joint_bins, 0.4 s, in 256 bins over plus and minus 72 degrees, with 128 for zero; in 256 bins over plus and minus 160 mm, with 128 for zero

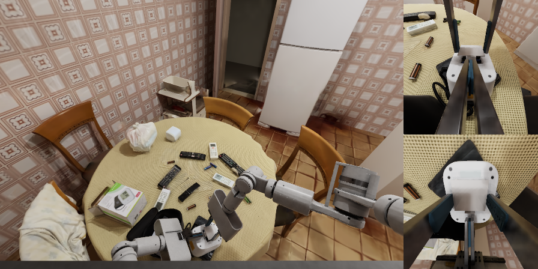R joints -42 92 16 -52 65 66 113, 340 -39 75, -11 32 -94, -92 -40 -2, 53. L joints -78 -88 145 -95 -4 36 17, 318 13 83, 33 -71 -62, -91 -42 0, 0. Torso joints 425. Base. Camera 56 -1 879, 75 0 -66, 0 -100 0

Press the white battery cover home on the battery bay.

128 128 128 128 127 127 128 126 127 127 128 130 127 127 128 0 128 128 128 128
